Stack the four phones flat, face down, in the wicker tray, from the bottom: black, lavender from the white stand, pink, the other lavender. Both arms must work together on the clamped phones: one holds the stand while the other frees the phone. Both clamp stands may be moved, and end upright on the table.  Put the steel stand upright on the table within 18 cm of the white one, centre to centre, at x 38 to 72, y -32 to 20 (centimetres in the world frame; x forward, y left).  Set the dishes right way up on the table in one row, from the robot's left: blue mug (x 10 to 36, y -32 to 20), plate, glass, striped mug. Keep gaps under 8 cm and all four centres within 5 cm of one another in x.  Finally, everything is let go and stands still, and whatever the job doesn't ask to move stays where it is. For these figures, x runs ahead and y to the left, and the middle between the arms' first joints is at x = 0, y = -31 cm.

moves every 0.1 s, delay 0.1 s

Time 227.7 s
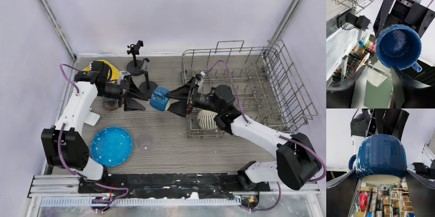C560 R502665353404494527494600500080 L484670354595530496530411534039

L511506507499503495500
L510505506499501497500
L510504506
L510504505
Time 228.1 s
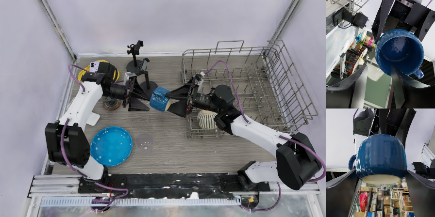C560 R502666354404495527495600499080 L488673355596526493527410535039

L510502504
L510500503
L509499502
L509499502
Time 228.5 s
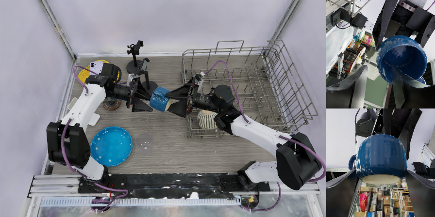C560 R502666354404495527495600499080 L491674355596525492527411536039

L508500502
L508502502
L507502502
L506502503
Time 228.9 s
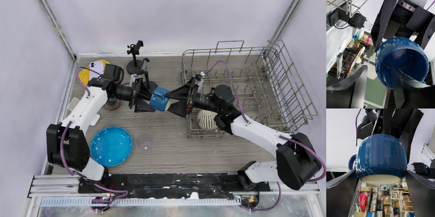C560 R502666354404495527495600499080 L493674354597524491526411537039

L505502503
L504503503502499502500
L502503503
L501503503
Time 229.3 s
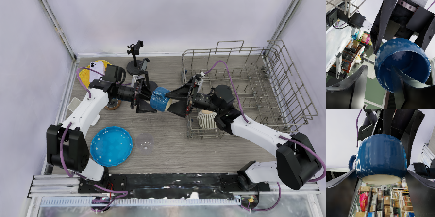C560 R502666354404495527495600499080 L494674353597523491525410536039

L501503504
L501503504
L501503504
L500503504
L500502503
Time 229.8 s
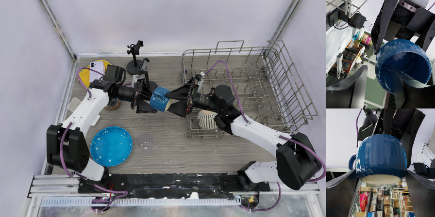C560 R502666354404495527495600499080 L495674354597524491526411536039

L500501503
L500500502
hold
hold
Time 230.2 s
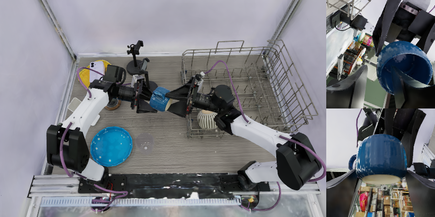C560 R502666354404495527495600499080 L495675354596526492527411536039

hold
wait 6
L500498501500500499461
L500499501500500499461
L500499500500500499473
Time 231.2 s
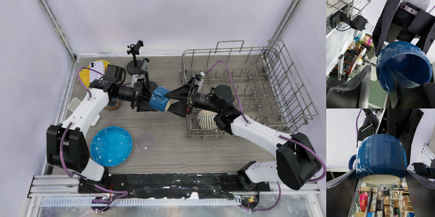C560 R502666354404495527495600499080 L495675354596526492527411536019

R500498500 L500499499500501499491
R500498500 L500499499500501499491
R500498500 L500499499500501499491
R500498500499500500514
R500498500499500500507
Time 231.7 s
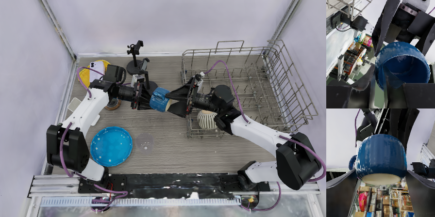C560 R501666353404496527495600500080 L495675354596527492528411536010

R500498500499500500507
L500498499500501499494
L500498499500501499494
L500498499500501499494
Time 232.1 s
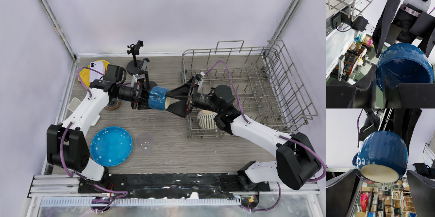C560 R502665354404494527494600499086 L495675354596527492528411535007

R513503493500498499500 L500497499
R526505487499496498500 L500497498
R538509485499497497500 L493501500496496503494
R543515485497499496500 L486508502493491508494
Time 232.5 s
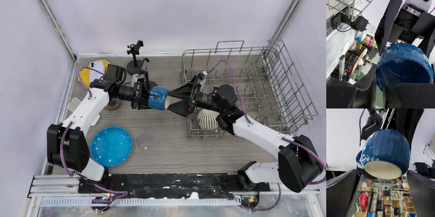C560 R506663353404493528493600501086 L495675354596527492528410535007

R529529495493503491500 L477512503490485513494
R514542506489507486500 L469516505490480517494
R506550517486511480491 L464516502489478520494
R505555524485515476491 L464518498488477521494
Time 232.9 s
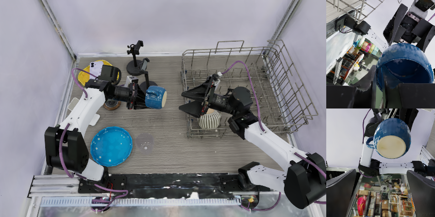C560 R515664353406497533497600500085 L489677356594534500530415543007

R510549527487518473488 L464522494486477522494
R514542528490520472494 L464524493485477522494
R519540526491520470490 L463525492484477522494
R523541524490520469493 L463525491484477523494
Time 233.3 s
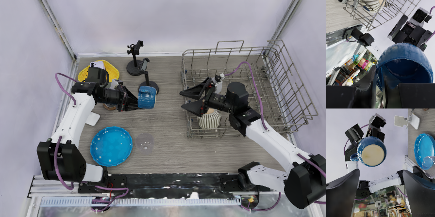C560 R518673362416522550518598488071 L479679356584551516535425556007

R527540520489519468490 L462525489484476523494
R530540517489518467494 L462524488485476523494
R533541514487517466491 L460522488486476523494
R535542510486516465494 L459522487486476523494
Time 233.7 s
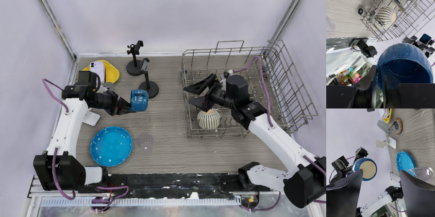C560 R525676369433541562535591478061 L471682354572565524536436568007

R538539506486515465491 L458521487486476524494
R540537502486514465494 L457520487487476524494
R543534498485514464491 L456517487489476524494
R545532496484513464494 L455514488490476524494
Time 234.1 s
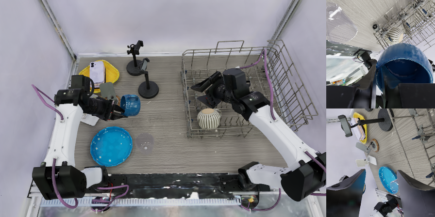C560 R534680373458561568553577464052 L461686350554580527533450580007

R546530494484513464491 L453512488491475524494
R547529492483513464494 L452512488491475525494
R547528490482513464500 L450512488491474525494
R546525489482512465500 L449512487491474525494
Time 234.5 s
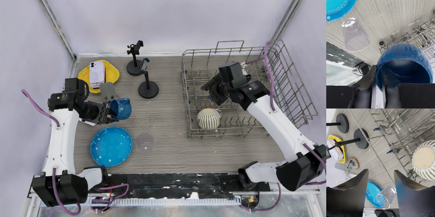C560 R546683375490576564566553446042 L450689346531591528525463590007

R545524488481512465500 L447512487491474525494
R544524487481513465500 L446512487491474525494
R539525488480513466500 L445512487491474525494
R536527489480514467500 L444511487491474526494
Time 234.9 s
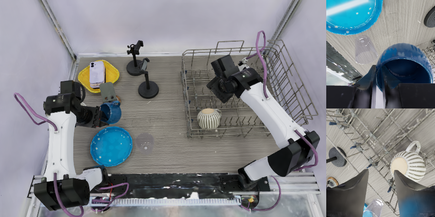C560 R554686376515582555569531435042 L441691344513596525515473595007

R530534491479514469500 L443511486490474526494
R524539492479514470500 L442512485490475526494
R520545491477511473500 L441513483489475526494
R517548490476509476500 L440516482488475526494
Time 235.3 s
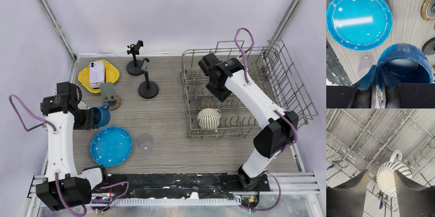C560 R559695379541583538565504424042 L430694341493598518500482598007

R518543487477505481500 L440519480485475526494
R519535486479502485500 L440523477483475525494
R518520486485501489500 L441527474481475525494
R516509486490501491500 L441527471481475525494
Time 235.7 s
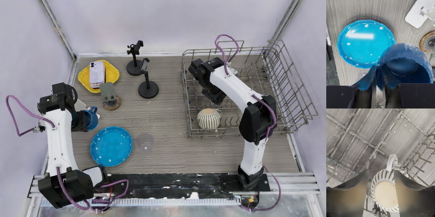C560 R560708379552582522560483422042 L417699338475597503482492598007

R515505486491500492500 L442528470481476525494
R514504486491500492500 L442528469481477524494
R514504486491500492500 L447531471482480522494
R514504486491500492500 L452534472484483521494
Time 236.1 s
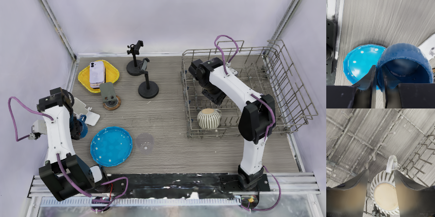C560 R560708379553582521560482422042 L407706333467593485466503594007

R513504487492500492500 L463536477487488518494
R510503490494500494500 L471537481490492516494
R507502493496500496500 L478532482491495513494
R504501495498500498500 L482528480491496512494
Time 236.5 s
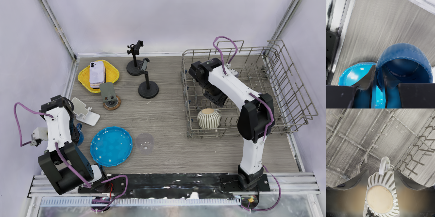C560 R563709377557580517559474423042 L402720329465590474457510590007

R502501497 L482516481491496512494
R501502498 L482508482492497512494
L482502483492497512494
L482501482492497512494
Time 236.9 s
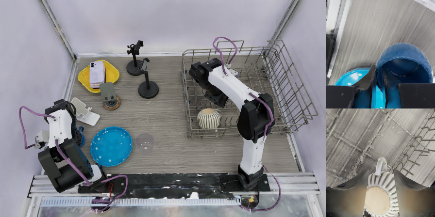C560 R564709376559580515558472424042 L402724329465590474457509590007

L484500480491497512494
L484500479490497512494
R499500502 L485499480491497511494
R499500502 L485497484492498510494
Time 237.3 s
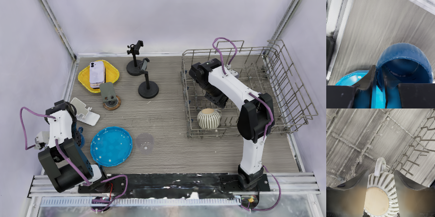C560 R564709375559580515558471424042 L401724328464589472456510589007

R499499502 L487496488494499509494
R498499502 L489496492495500507494
R498499501 L492497494496501505494
R498499501 L495497496497501504494
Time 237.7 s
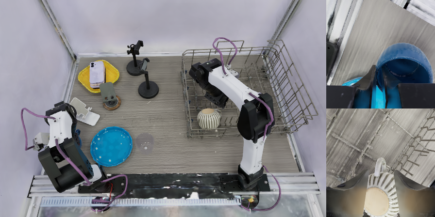C560 R564709376559580515558472424042 L398724326459586468453511588007

L497498497
hold
hold
L502500500
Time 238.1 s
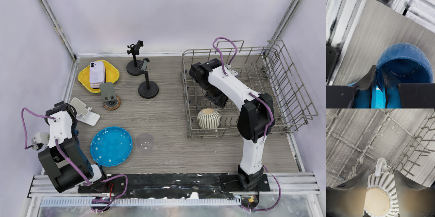C560 R564710376559580515558472424042 L397724325456583466453511588007

L502500500
L502500501
L502500501
hold
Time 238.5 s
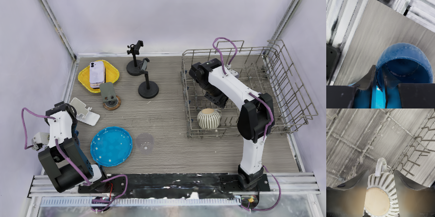C560 R564710376559580515558472424042 L397724324456583466453511588007

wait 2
L501505503502501495494
L502510506503502491494
L502516506504502487494
L502520507504502485494
L502521506504502486494
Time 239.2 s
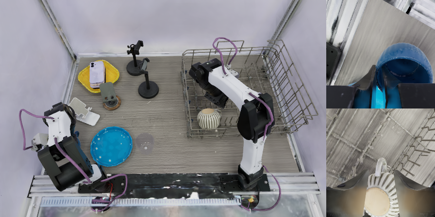C560 R564710376559580515558472423042 L397726324463586465453515587007

L501520507504502488494
L502517507504502492494
L502515506504502494494
L502510505503502496494
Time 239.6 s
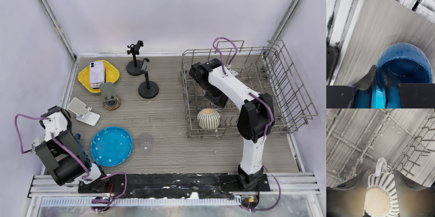C560 R564710376559580515558472423042 L397731323469588465454519587007

L502506505503502496494
L501504505503501497522
L502503505503501497522
L502503504503501497520
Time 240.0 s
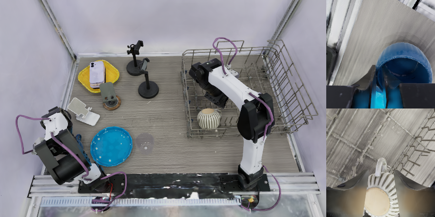C560 R564710376559580515558472423042 L397732324470589465454519587017

L502503504503501497500
L503503503502501497500
L502502503502501497500
L502502502
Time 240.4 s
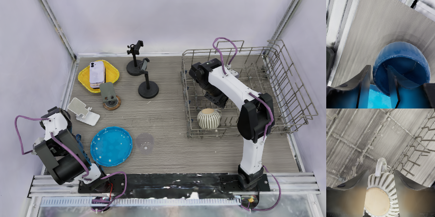C560 R564710376559580515558472423042 L397732324471590467455518587027

hold
hold
hold
hold
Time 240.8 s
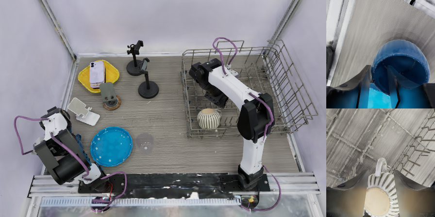C560 R564709376559580515558472423042 L398733325472591468456517588027

hold
R500505501501501501500 L503495495498500500500
R500510501501502502500 L507489492497499499500
R501517499501503502491 L509479492496499498500
R503524496500504502491 L510469494497499499500
R506527495499504501491 L506456502
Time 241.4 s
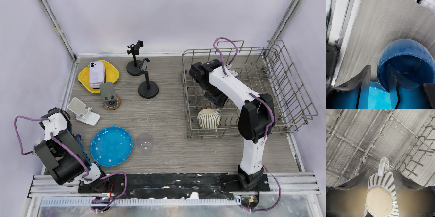C560 R564711376557580516558475422037 L399731323475590465456521587027

R506526496499503501500 L504447508
R507523498 L503448511
R507521498499501500500 L502452511501499502500
R507518499499500500494 L503468507501499501500
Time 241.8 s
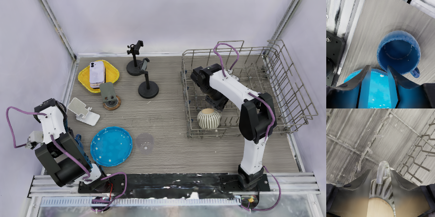C560 R566717375557581514555475421032 L398717327472590467456518588027

R507517499499500499494 L503482504501499501500
R507515498498499499493 L503491501
R507514496497499498500 L502493502
R506510496497499498500 L502493503
